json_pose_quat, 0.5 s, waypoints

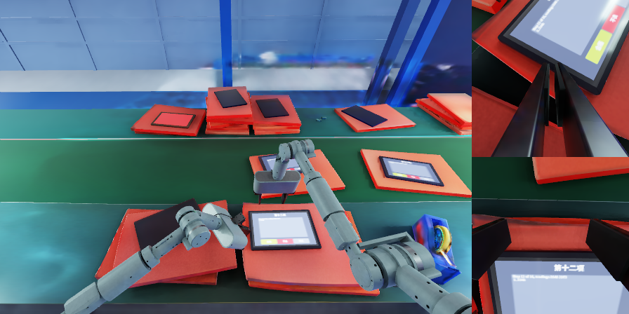R 701 -142 89, 21 1 -98, 2 -100 -1, 88. L 562 -32 83, 33 -53 -78, -85 -53 0, 5. Base. Camera 117 0 807, 77 0 -64, 0 -100 -1
{"right": {"position": [0.701, -0.142, 0.089], "rotation": [0.004, -0.994, -0.012, -0.104], "gripper": 0.088}, "left": {"position": [0.562, -0.032, 0.083], "rotation": [0.160, 0.828, -0.455, 0.287], "gripper": 0.005}, "base": [0.000, 0.000, 0.000]}

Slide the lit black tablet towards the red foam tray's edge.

{"right": {"position": [0.702, -0.141, 0.085]}, "left": {"position": [0.564, -0.032, 0.079], "rotation": [0.159, 0.828, -0.454, 0.288], "gripper": 0.004}}
